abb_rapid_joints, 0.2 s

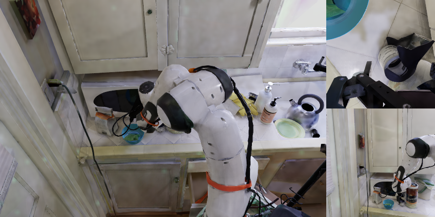R joints 13 20 -29 -133 -10 160 153, 528 -184 62, 7 -25 -96, 38 -89 26, 88. Camera -80 400 1077, 48 -49 -73, -71 -70 0
MoveAbsJ [13.1,20.4,-28.9,-133.0,-10.3,159.6,153.3], vmax, fine, tool0;
g_MoveTo 87.9;

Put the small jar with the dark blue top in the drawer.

MoveAbsJ [13.0,23.8,-28.8,-131.5,-9.1,161.1,152.4], vmax, fine, tool0;
g_MoveTo 88.2;
